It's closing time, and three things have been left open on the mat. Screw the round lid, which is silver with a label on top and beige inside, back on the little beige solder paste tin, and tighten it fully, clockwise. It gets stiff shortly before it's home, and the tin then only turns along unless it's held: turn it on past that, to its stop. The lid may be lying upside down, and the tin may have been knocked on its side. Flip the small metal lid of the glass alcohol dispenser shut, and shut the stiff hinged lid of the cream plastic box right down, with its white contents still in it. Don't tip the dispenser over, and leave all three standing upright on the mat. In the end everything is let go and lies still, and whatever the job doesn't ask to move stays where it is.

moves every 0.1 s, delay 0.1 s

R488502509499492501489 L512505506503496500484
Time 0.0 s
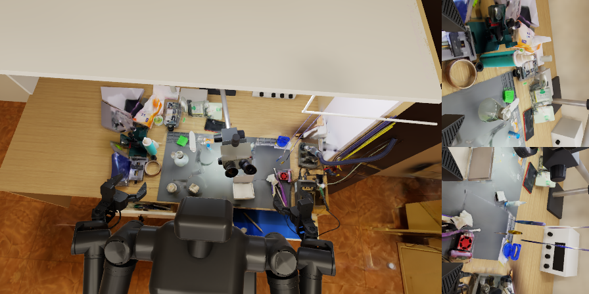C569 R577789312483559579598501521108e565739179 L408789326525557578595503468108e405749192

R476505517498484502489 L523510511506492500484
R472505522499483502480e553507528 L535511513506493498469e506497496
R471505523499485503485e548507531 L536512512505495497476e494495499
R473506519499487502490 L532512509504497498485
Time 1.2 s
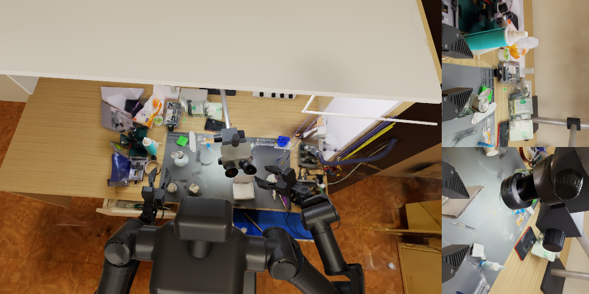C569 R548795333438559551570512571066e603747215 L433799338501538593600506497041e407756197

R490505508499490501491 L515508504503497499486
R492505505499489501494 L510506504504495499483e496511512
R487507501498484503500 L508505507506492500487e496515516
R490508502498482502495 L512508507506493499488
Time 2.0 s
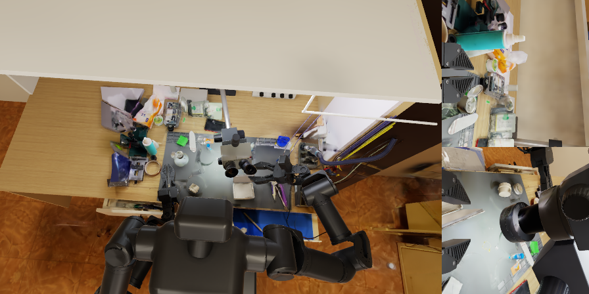C569 R538799333417555513528520594051e612745240 L438802344480521596598503520009e411768207

R498502503500491501500 L503504503503496500500
R496503499499487502500 L499502504505494500500e499511516
R496503501499489502500 L500503504504495500500e492510519
R496502503499489502495 L501503505504496500494
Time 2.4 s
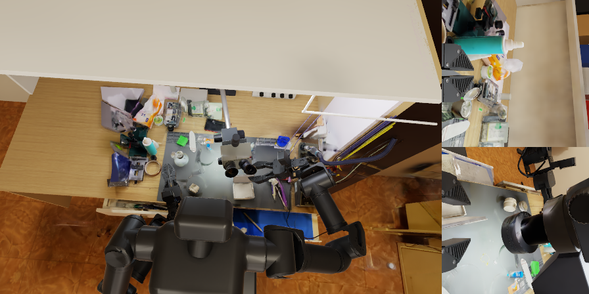C569 R537801333415553498512522597049e610748249 L438803345472515595596502528007e411772213

R496502501499486503495 L501503505505494500494
R495502502500489502495 L500504504504494500500
R497501504500496501500 L501502502502498500500e494506513
R499499502 Le488502509
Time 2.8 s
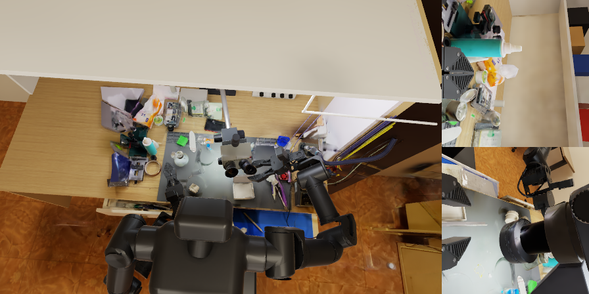C569 R536802333415551484496523597045e607752257 L438804346466509593594500535000e414776217

L502500501
L502501500
hold
hold
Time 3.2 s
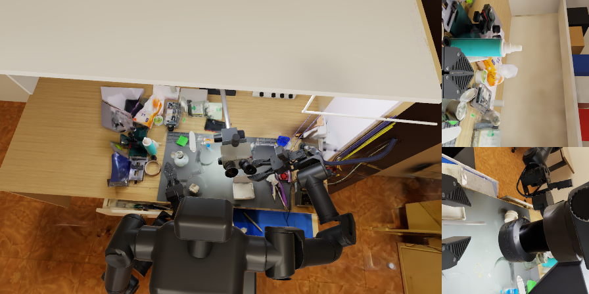C569 R536802333415551484495523597044e606752258 L438804347466509594594500534000e411776220

hold
R498505499500500500494 L498501507
R496510498500500500494 L497501515
R495514497500500500489 L496501519
R495514497500500500491 L497500519e490507520
R495514497500500500488 L499500517e489506521
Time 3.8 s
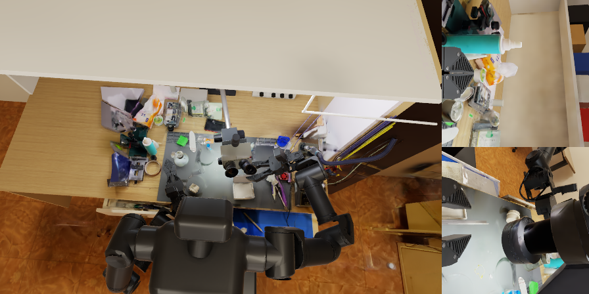C569 R534805332415551484495523597036e605754257 L437805352466509594594500534000e411778223

R495514497499500500491 L503497516
R497509498499500500468 L506497510
R499503499500500500471 L508496506
R500500501501500500481 L511495504
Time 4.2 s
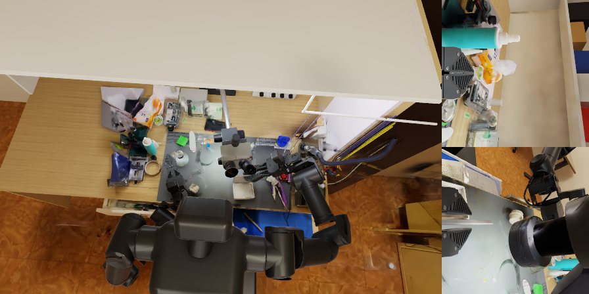C569 R533809331415551483495524597013e604756257 L438804357466509594594500534000e409780229

R500500500500500500494 L510493504e496502510
R501500497507500501493e508493491 L510494504e494502511
R501499493515500501493e512490480 L511494505
R502501487516500500493 L512496504
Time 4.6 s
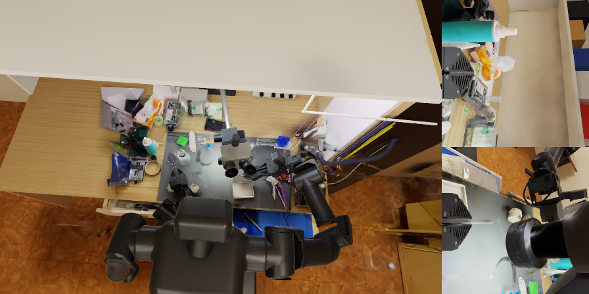C569 R533808332415551488495516599007e605755255 L442802359466509594594500534000e409781232

R502501486516500501493 L511496504
R502502486516500501493 L510498504e500503510
R502503486516500501493 L510500504e498503511
R502503486516499501493 L510501504
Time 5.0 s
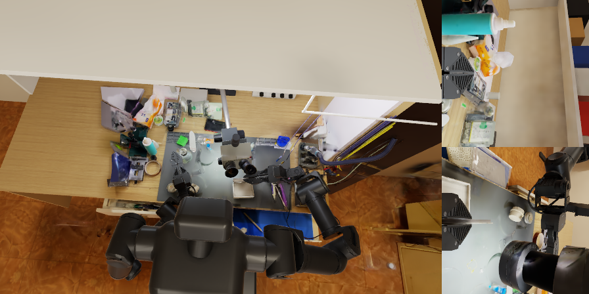C569 R533808328414552501495490599007e608751245 L446801360466508594594500534000e411782235

R502503487515500501493 L509502503
R503504488515500501493 L507503502
R503505487516500501493 L507503502
R503506489516501501493 L505504502e496501510
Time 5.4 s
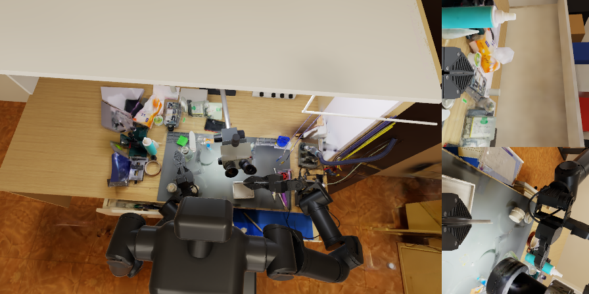C569 R533808323414549513495466594007e608751237 L449802361466508594594500534000e412783237

R502506489515501501493e488512481 L504504501e494501511
R502506491513500501493e487513484 L503504502
R502506493512501501493 L503505501
R503504497507501501493 L501503500
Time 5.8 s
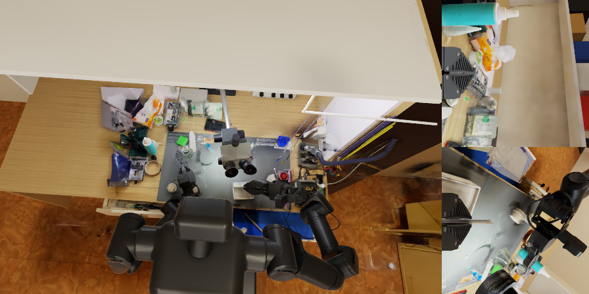C569 R533810319413544523495446584007e604755231 L450804362466508594594500534000e411783240

R503504497506500501493 L501502500
R502504497509500500493 L501503500e495500506
R501503498507501501493 L501503500e494500507
R502503497507501501493 L501502501
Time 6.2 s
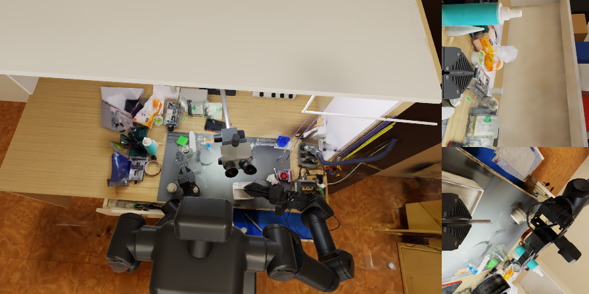C569 R533811318413541528496437578007e601758229 L450805362466509594594500534000e411784241

R502504496509500500493 L501503500
R502503497507501501493 L500503500
R502502499503501500493
R502501501
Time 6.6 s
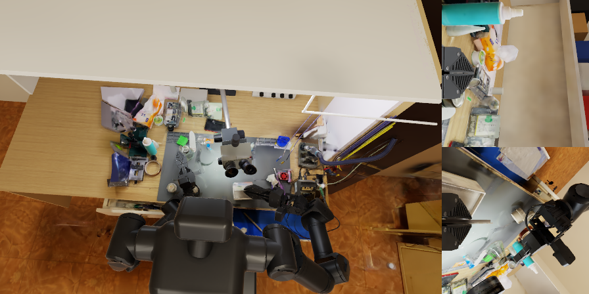C569 R533812316413537532496429571007e598760227 L450806362466508594594500534000e410784242

hold
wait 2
L500502500
L500503500
L501502500
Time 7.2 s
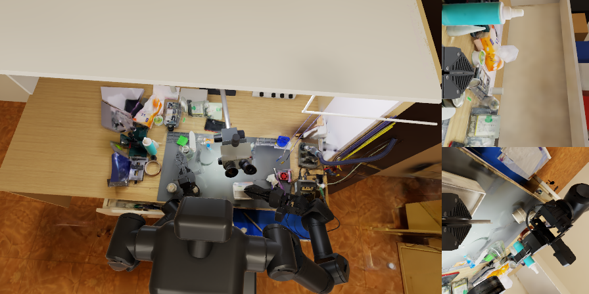C569 R533812317413537533496429571007e597761227 L450806362466508594594500534000e410784242

hold
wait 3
L500502500
L500503500
hold
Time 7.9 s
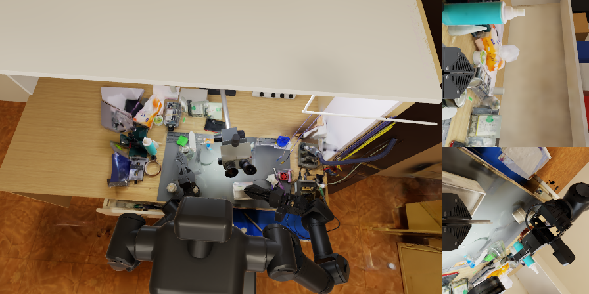C569 R534812317413537533496429571007e597761227 L451807362466509594594500534000e411784242

hold
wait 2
L500501500
L500502500
hold
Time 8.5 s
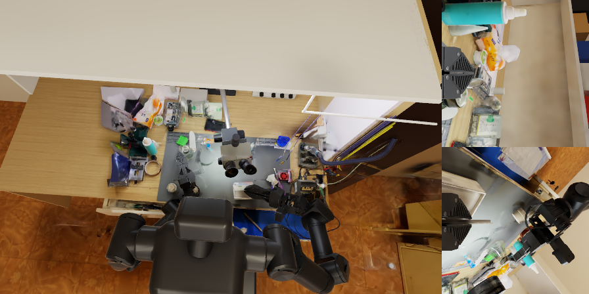C569 R534812317413537533496429571007e597761227 L451807362466509594594500534000e411784243

hold
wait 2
L500501500
L500503500
L500502500
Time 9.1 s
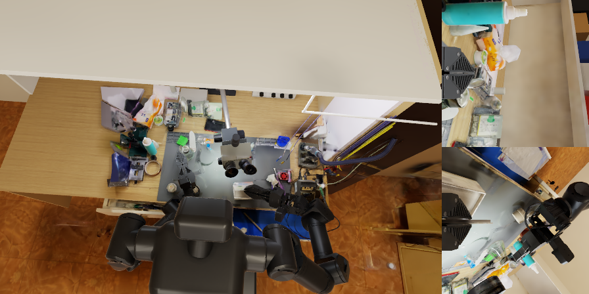C569 R534812317413537533496429571007e597761227 L451808362466509594594500534000e411784243

hold
hold
hold
R500500500500500500514 L498498498499509500500
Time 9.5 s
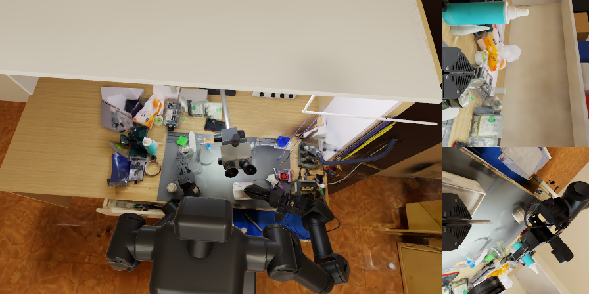C569 R534812317413537533496429571007e597760227 L451808362466509594594500534000e409783243

R500500500500500500509 L496495497498517500500
R500497496498501500514 L490494495498519501500
R501493493496502500508 L492491496498519500500
R501489489495502500505 L492491499498519501500
